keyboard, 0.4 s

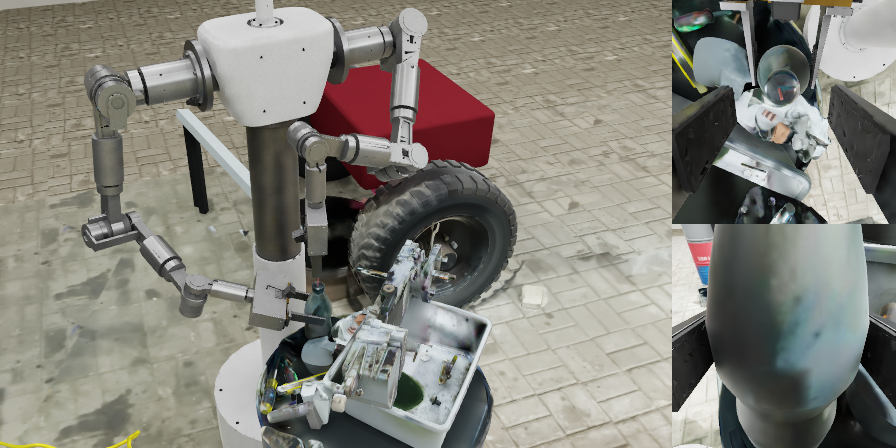R -43 1156 1297, 96 29 2, 2 0 -100, 70. L -49 1009 1297, -1 100 0, -8 0 100, 53. Camera 1254, 0 57 83, 100 0 0

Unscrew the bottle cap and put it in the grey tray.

R> x6 L> d2 f8
